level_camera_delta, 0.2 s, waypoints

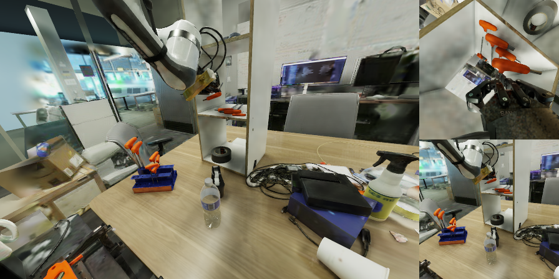R 35 59 692, 64 51 58, -76 56 34, 6. Camera 487, -3 41 91, 100 8 0

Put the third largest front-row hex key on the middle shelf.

R517538560496493517494
